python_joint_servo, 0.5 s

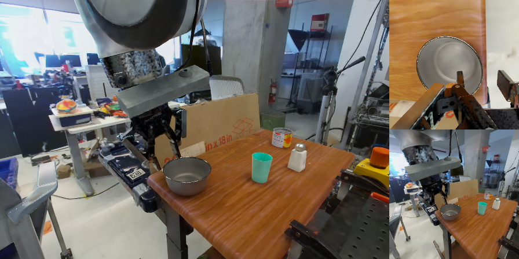R joints 27 37 1 -99 -18 127 40, 578 259 101, -1 -26 -97, 0 97 -26, 46. Camera 255 423 294, 76 -56 -33, -59 -81 -1
arm.servo_j([0.471, 0.638, 0.024, -1.731, -0.312, 2.217, 0.693])
arm.gripper.move(0.046)

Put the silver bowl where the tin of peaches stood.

arm.servo_j([0.473, 0.698, 0.023, -1.679, -0.328, 2.229, 0.698])
